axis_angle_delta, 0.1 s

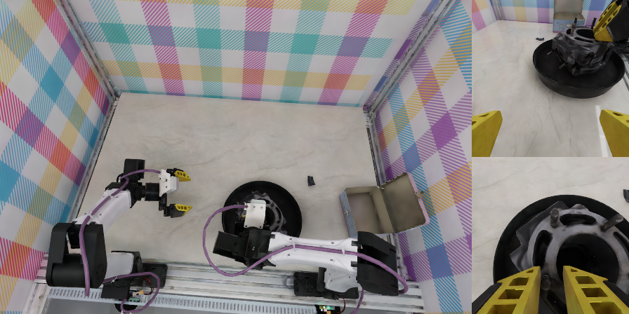R 168 -60 136, 72 -3 -69, -2 -100 1, 20. L 243 152 132, 16 -92 -35, -99 -17 1, 93. Camera -90 -10 1000, 48 1 -88, 5 -100 1

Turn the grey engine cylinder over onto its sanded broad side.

right position: -1.7 0.4 2.7; rotation: 0.97 0.22 0.10 1.5; gripper: 2.0
left position: 0.0 0.0 0.0; gripper: 9.3
